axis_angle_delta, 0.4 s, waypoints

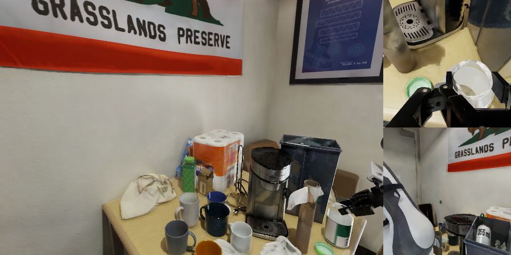R 420 -242 150, 72 10 -69, 16 -99 1, 50. Camera 299 584 600, 76 -61 -22, -63 -78 0

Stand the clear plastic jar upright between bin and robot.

position: 0.0 0.1 0.3; rotation: 0.09 -0.99 -0.12 0.2; gripper: 1.0
